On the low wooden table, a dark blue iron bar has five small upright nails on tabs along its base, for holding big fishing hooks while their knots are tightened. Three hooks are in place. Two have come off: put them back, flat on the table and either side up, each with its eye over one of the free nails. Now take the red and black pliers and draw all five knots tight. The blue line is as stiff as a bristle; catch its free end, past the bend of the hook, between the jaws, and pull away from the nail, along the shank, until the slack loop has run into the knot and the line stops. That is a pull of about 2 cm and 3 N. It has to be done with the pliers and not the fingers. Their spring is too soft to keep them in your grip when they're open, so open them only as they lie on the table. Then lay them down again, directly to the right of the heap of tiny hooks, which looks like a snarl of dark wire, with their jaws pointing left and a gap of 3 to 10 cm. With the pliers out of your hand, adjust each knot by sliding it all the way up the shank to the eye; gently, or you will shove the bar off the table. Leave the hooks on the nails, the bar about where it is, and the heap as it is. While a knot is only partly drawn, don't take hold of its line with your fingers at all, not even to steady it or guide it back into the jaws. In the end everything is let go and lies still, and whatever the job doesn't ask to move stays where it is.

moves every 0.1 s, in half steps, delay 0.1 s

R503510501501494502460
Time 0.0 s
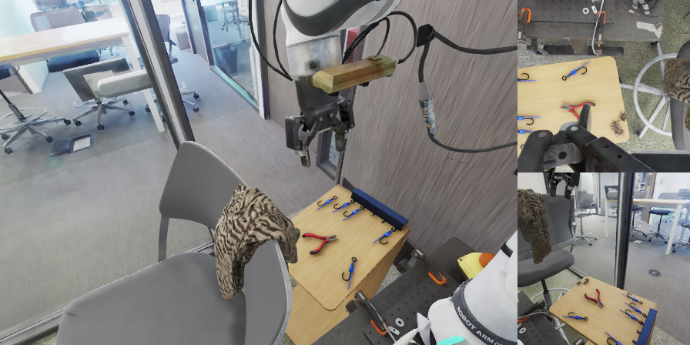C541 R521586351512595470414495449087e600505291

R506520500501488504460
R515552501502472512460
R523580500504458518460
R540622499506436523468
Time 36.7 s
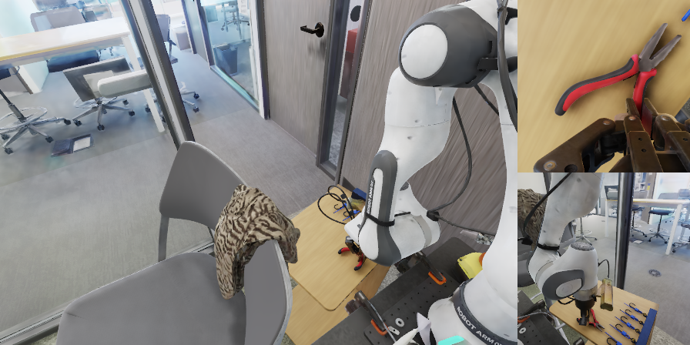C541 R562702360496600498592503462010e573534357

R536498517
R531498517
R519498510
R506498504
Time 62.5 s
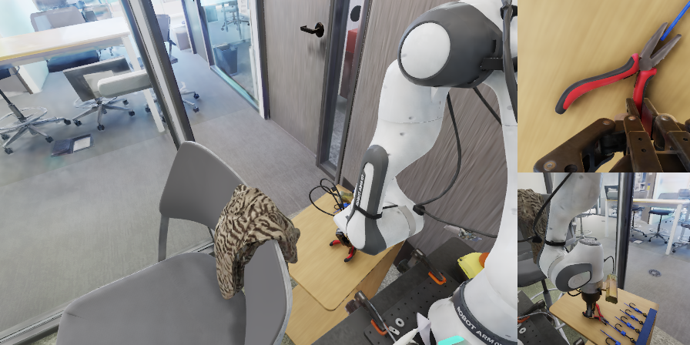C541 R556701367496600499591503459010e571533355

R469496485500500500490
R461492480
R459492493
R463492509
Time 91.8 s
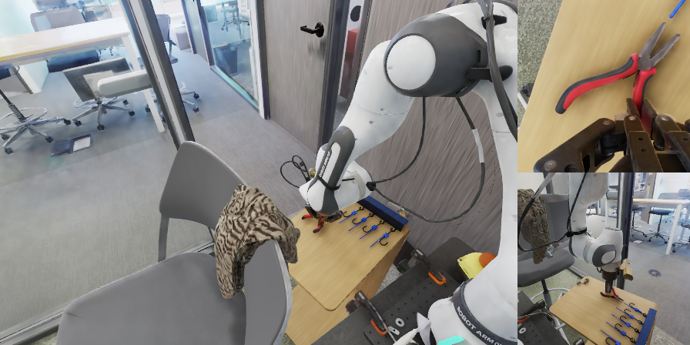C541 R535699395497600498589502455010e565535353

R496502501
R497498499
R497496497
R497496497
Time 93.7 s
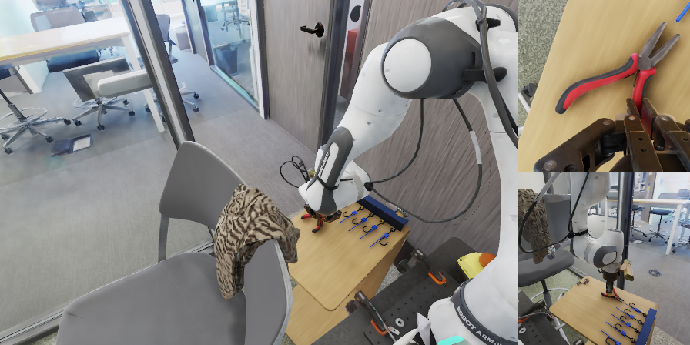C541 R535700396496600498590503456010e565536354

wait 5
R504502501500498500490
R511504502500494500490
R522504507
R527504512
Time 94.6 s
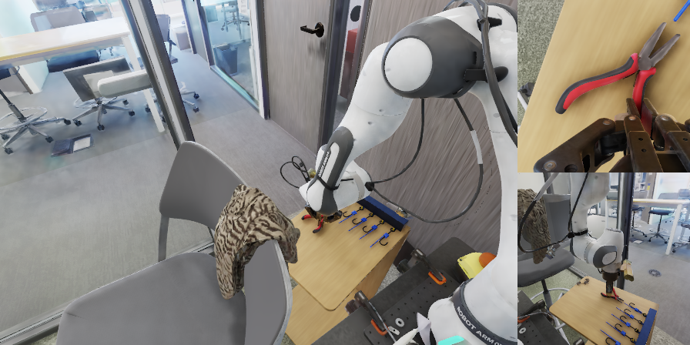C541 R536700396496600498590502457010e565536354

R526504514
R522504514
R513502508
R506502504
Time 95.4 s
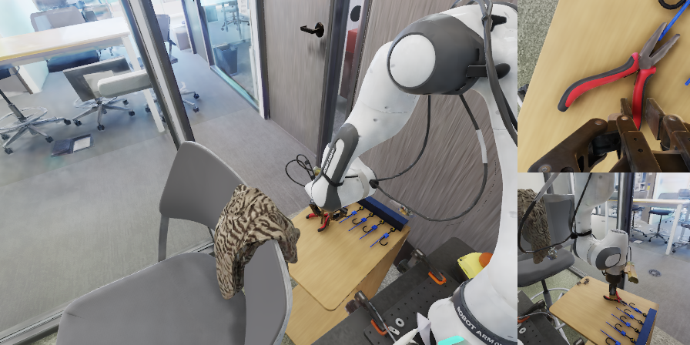C541 R540700398496600498590503457026e568536356

R500476506499518498500
R497470510499536498500
R493476515497568497540
R488484519492592496540
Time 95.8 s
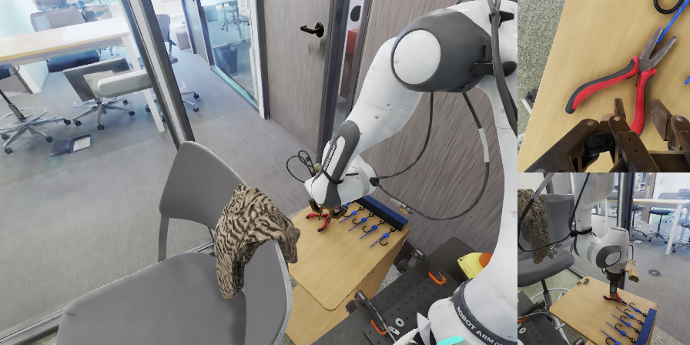C541 R539697400495600500586504449033e568534355

R486492515492592496540
R481498519492584496540
R484516514494556496533
R487532511494534496523
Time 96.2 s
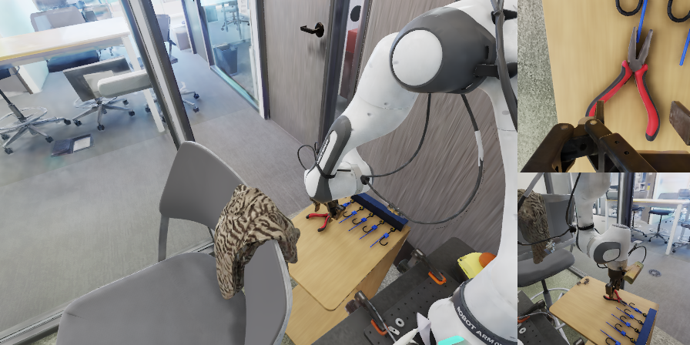C541 R538695402494600500558503419069e566533352

R492548507494518496514
R494560506494512496500
R494554508497508497500
R491544512497506497500
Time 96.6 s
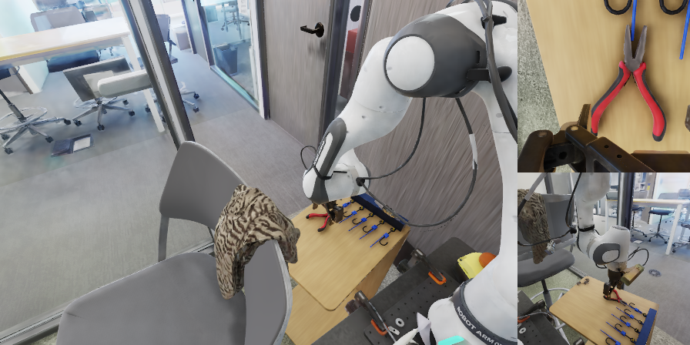C541 R538698401495600499551502414087e565535353

R490532514499506498500
R491524516499506498500
R490520514499506498500
R492520513499506498500
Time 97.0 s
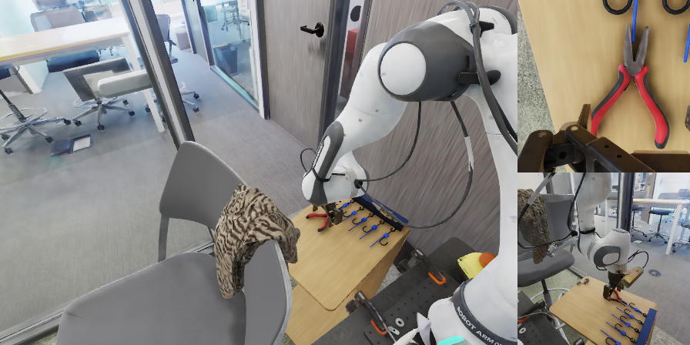C541 R538700401495600498551501414087e564537355

R493518511
R496516506
R499510503
hold
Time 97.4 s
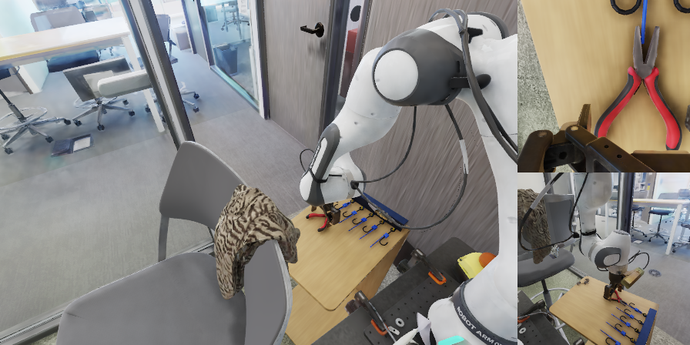C541 R537703403496600499549501413087e562539356

hold
R501494497
R501494497
R501494496
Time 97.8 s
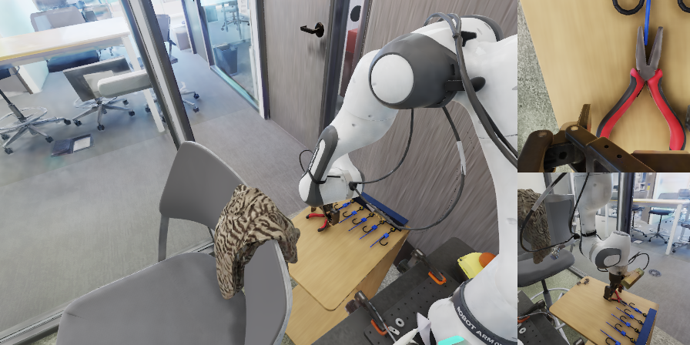C541 R536704403496600498549500413087e561540356

R501494496
R501494497
R501494497
R501492497
R501492497
R501494497
R501496497
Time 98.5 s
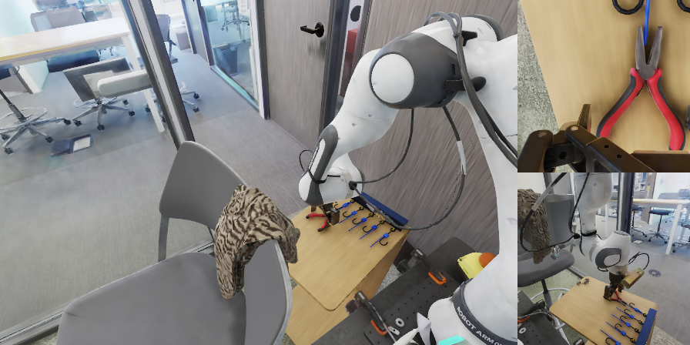C541 R536703403496600498549500413087e561540356

R503498497
R502498495
R504500494
R503498497e510498503
hold
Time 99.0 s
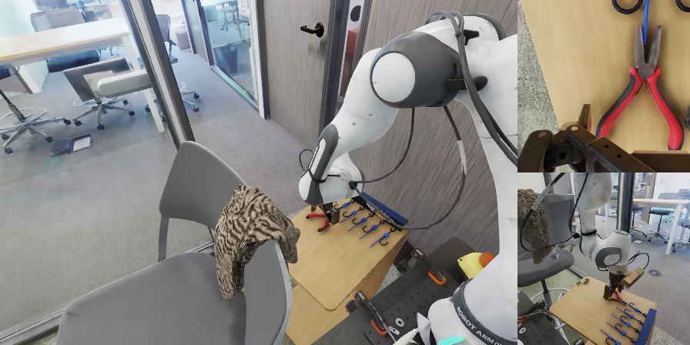C541 R536703403496600498549500413087e562539355

hold
hold
hold
hold
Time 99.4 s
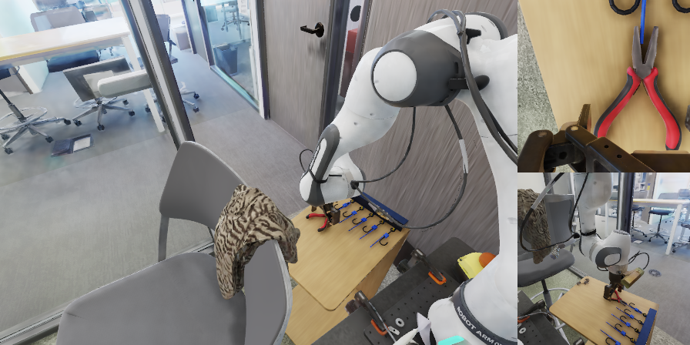C541 R537702403497600498549500413087e562539355

hold
hold
hold
hold
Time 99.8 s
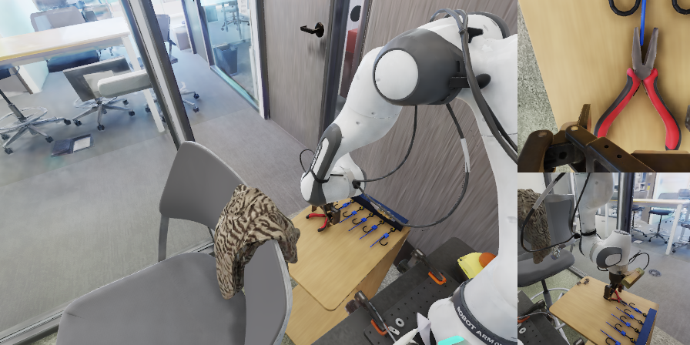C541 R537702403496600498549500413087e563539356

R498502501503500501460
R500500500503500501460
R501500502503500501460
R501500502502500499460
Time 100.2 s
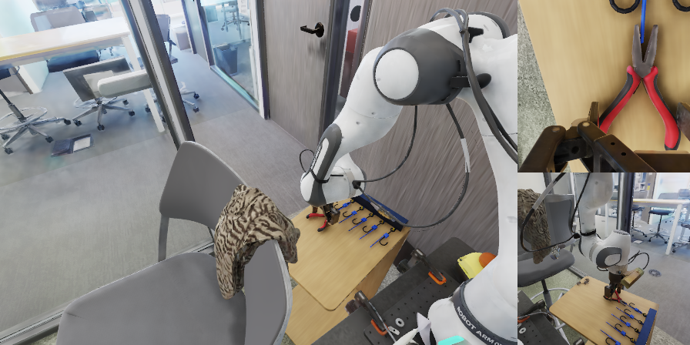C541 R537702402496600498549500413068e563539356

R498500505502500499460
R499500503500500500460
R496500501500500500460
R494500502500500500460
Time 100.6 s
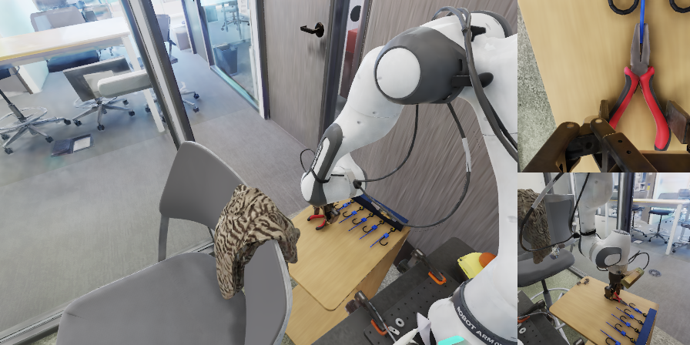C541 R537702402496600498549500413057e563539356

R489498498
R483498495
R478498491
R475498490
R475498488
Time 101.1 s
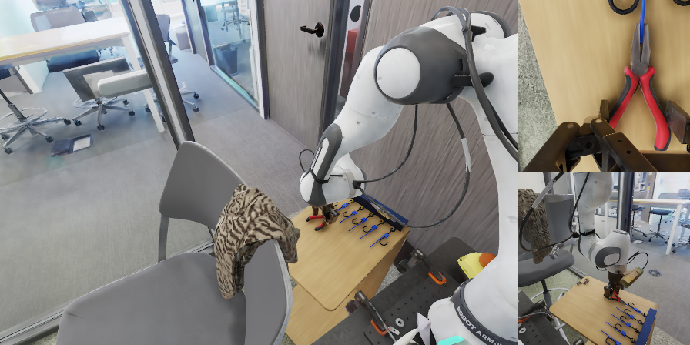C541 R536702402496600498548500413057e563539355

R472496487
R474496486
R476498487
R481498490
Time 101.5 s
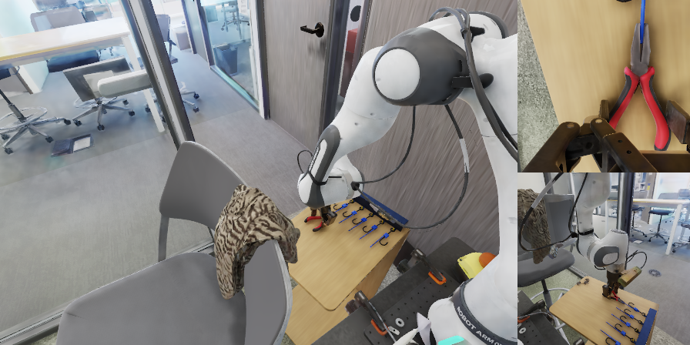C541 R534702401496600498548500412057e562539355

R487498492
R489498493
R490498495
R490498495
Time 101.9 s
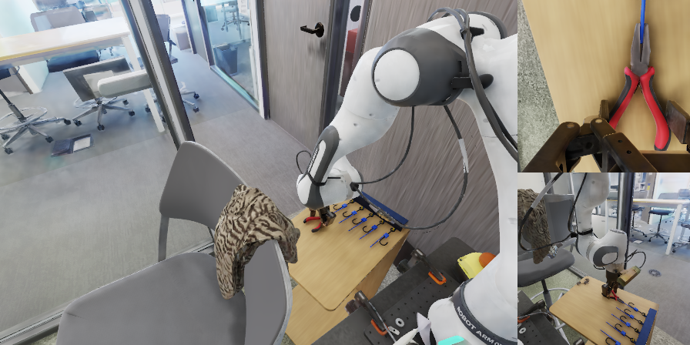C541 R533702400496600498548500413057e561539354

R492498496
hold
hold
hold
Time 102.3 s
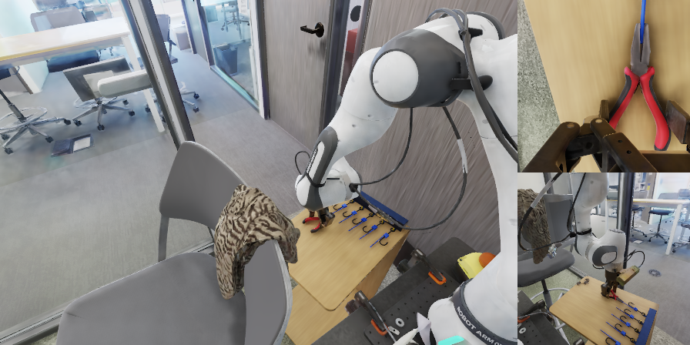C541 R532702400496600498549500413057e560538354

hold
hold
hold
hold
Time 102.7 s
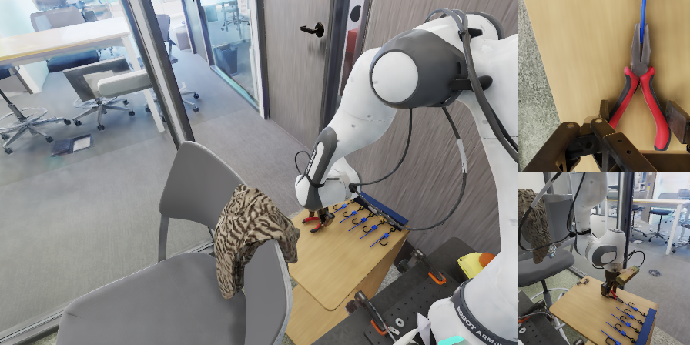C541 R532702400496600498548500413057e560538354

hold
hold
R502500499500498500527
R504502499500498500527
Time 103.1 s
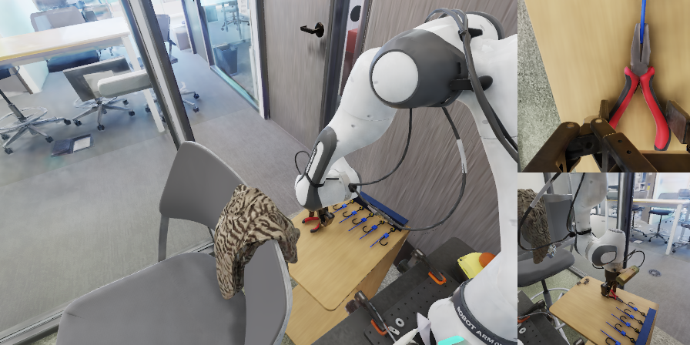C541 R532702400496600498548500412057e560538353

R504490499500498500527
R506478500500500500519
R516466498500482500509
R525460493500466500500
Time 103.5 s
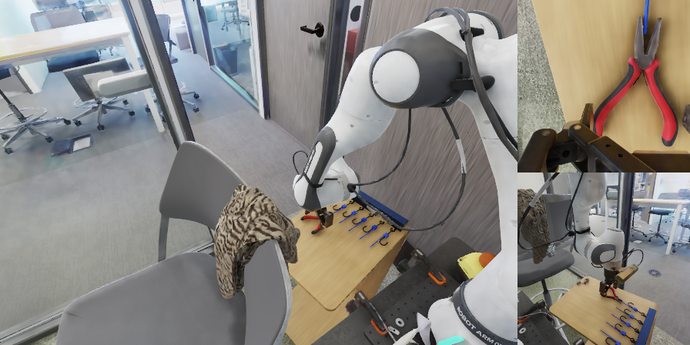C541 R530700399495600499550501413084e560537352

R535468484502436499460
R540480475502412499460
R542490475499412498460
R541498479500422500465
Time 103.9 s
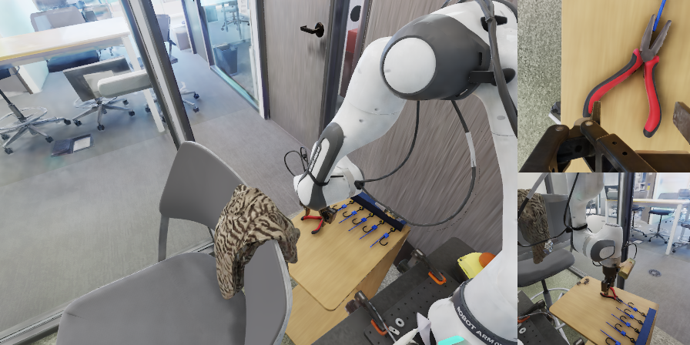C541 R530696397495600499574503433065e562534351

R533510491500448500475
R525522498500470500485
R520530503503486501495
R515540505503492501500
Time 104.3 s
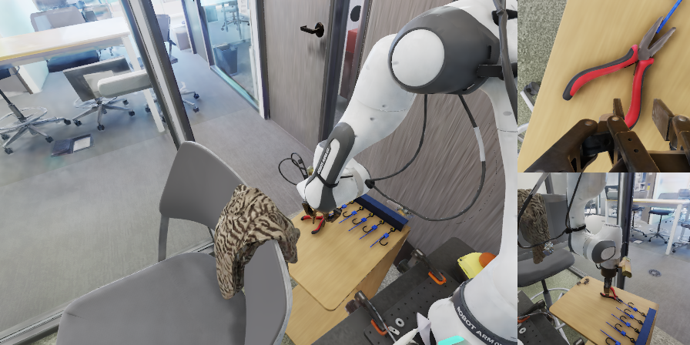C541 R533696394496600497588502453034e565533351

R515538507
R515534507
R514528510
R513522512
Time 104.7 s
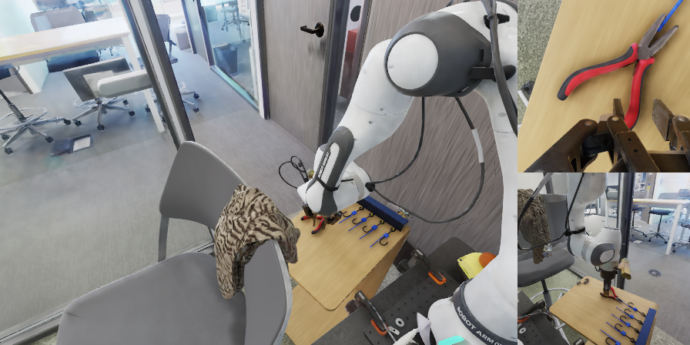C541 R533698393496600498589502455034e565534353

R512520515
R511518513
R506514511
R501508508
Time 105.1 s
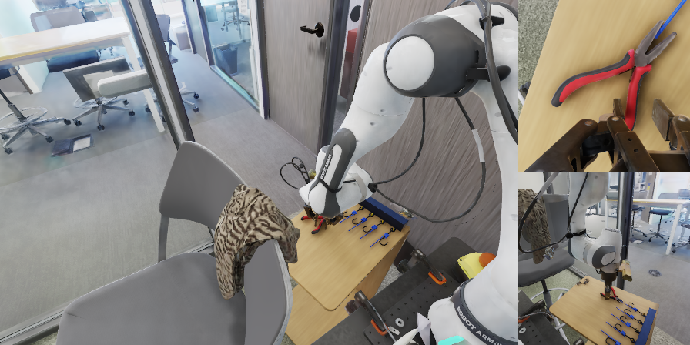C541 R535700394496600498590503456034e565536354

R495504504
R494500502
R496498499
hold
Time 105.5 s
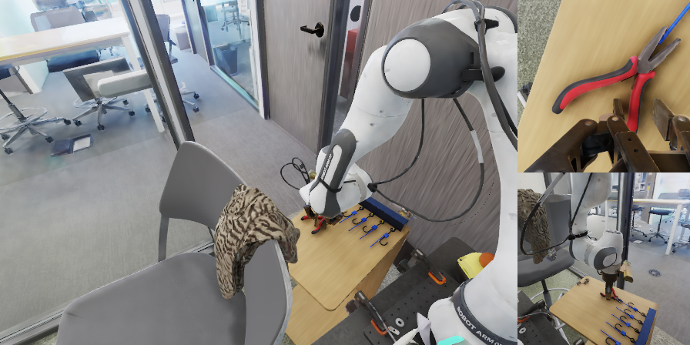C541 R535701395496600498590503456034e566537355

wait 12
R503498497
R504498499
R504498499
R504498499499500498466
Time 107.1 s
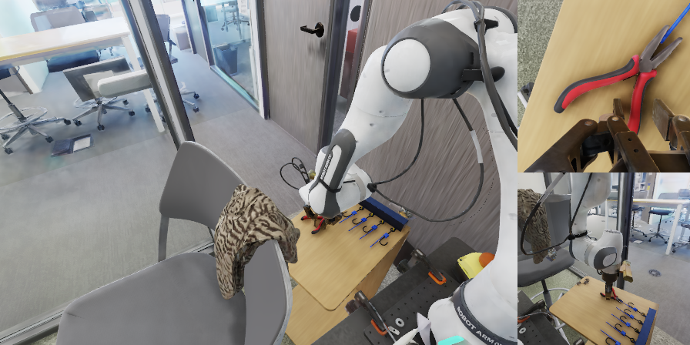C541 R535701395496600498590503456034e565537355

R501496497500500500466
R501496497500500500470
R501498497498500501480
R492496494498500501490
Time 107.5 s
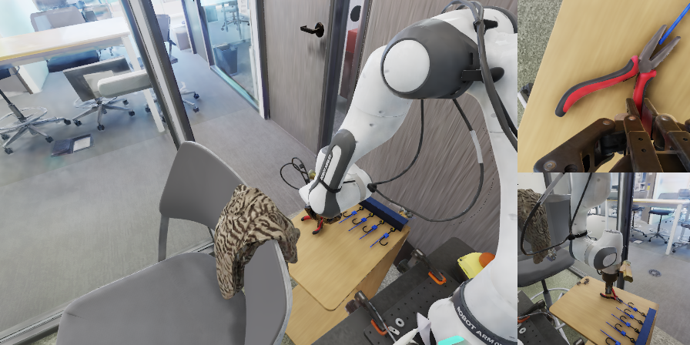C541 R535701395496600499590503456010e565537355

R481494490500500500490
R467492484498502501490
R452490479
R457490481498512501490
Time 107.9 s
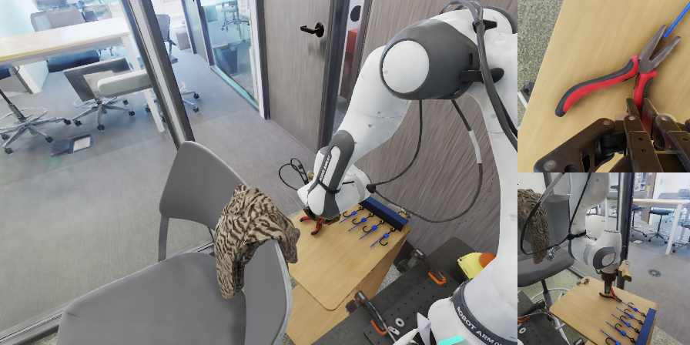C541 R533701394496600498590503456010e564537354

R464490487498524501490
R475492494497542499490
R483492500497558499490
R484494502496576499490
